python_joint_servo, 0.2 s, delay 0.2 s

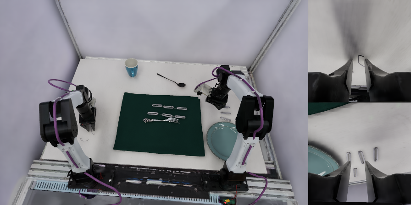R joints 0 114 89 -61 -3 -72, 383 -326 77, 8 7 -99, 95 -30 6, 29. L joints 11 105 61 -47 -1 4, 264 360 14, -1 0 -100, 12 -99 0, 24. Camera -162 28 930, 55 0 -84, 1 -100 1
right.servo_j([-0.007, 1.981, 1.555, -1.061, -0.058, -1.258])
right.gripper.move(0.029)
left.servo_j([0.193, 1.826, 1.070, -0.818, -0.013, 0.068])
left.gripper.move(0.024)

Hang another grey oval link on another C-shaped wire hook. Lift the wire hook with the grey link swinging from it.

right.servo_j([-0.075, 2.041, 1.538, -1.082, 0.000, -1.569])
right.gripper.move(0.030)
left.servo_j([0.194, 1.827, 1.064, -0.818, -0.013, 0.068])
